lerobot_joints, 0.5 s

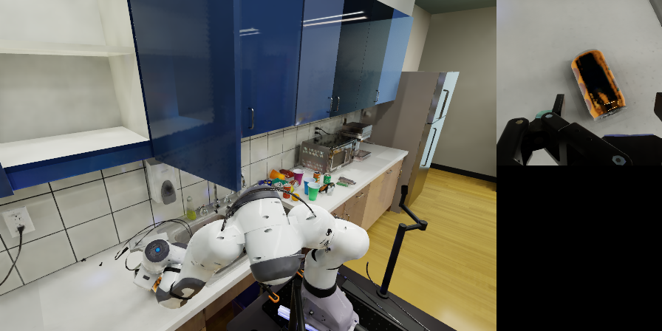R joints -77 -53 125 -123 25 170 -127, 508 406 131, 61 -11 -79, -22 -98 -4, 88. Camera -299 621 907, 68 -62 -38, -67 -74 0
{"j1.pos": -77.0, "j2.pos": -53.1, "j3.pos": 125.1, "j4.pos": -122.5, "j5.pos": 24.9, "j6.pos": 169.8, "j7.pos": -127.0, "grip.pos": 100}

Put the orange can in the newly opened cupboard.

{"j1.pos": -78.5, "j2.pos": -52.1, "j3.pos": 127.3, "j4.pos": -120.7, "j5.pos": 25.3, "j6.pos": 166.4, "j7.pos": -145.9, "grip.pos": 100}
